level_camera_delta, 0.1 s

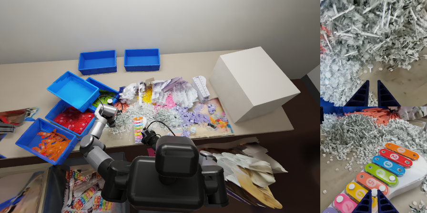R -117 1201 418, -64 44 63, 70 1 71, 10. L -387 1216 476, -15 99 1, 70 12 -71, 13. Camera 1284, 2 88 48, 100 -2 0

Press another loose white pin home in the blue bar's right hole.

R498505500500500500490 L492509501496501500501
